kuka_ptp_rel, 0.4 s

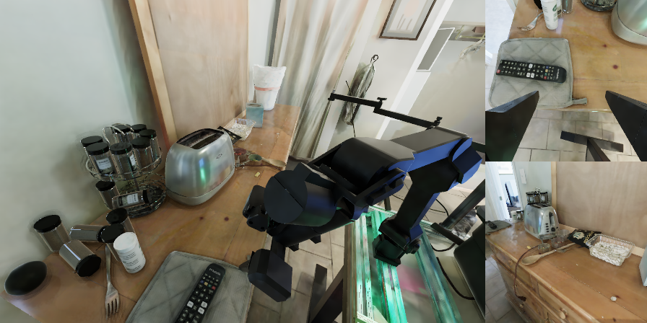R joints 51 109 106 -58 23 33, 343 317 126, 58 11 -81, 20 -98 1, 86. Camera 276 517 447, 37 -76 -54, -88 -46 5

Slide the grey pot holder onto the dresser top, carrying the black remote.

PTP_REL {A1 2.71, A2 7.38, A3 2.99, A4 2.34, A5 -0.59, A6 1.70}
